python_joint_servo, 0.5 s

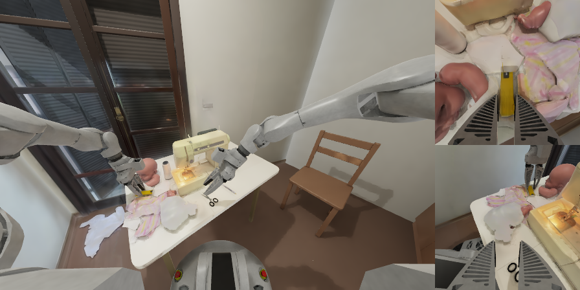R joints 45 -36 -134 -105 74 -9 33, 297 71 144, -8 64 -77, 99 12 0, 50. L joints -37 54 152 -57 -48 -9 -60, 383 462 28, 3 -19 -98, -98 -18 0, 34. Base. Camera -125 24 593, 89 -1 -46, -1 -100 0
right.servo_j([0.782, -0.627, -2.344, -1.839, 1.299, -0.160, 0.582])
right.gripper.move(0.050)
left.servo_j([-0.641, 0.935, 2.656, -0.993, -0.834, -0.160, -1.040])
left.gripper.move(0.034)
base.move(0.000, 0.000, 0.000)

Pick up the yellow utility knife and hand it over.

right.gripper.move(0.051)
left.servo_j([-0.618, 0.931, 2.645, -0.977, -0.843, -0.177, -1.037])
left.gripper.move(0.036)
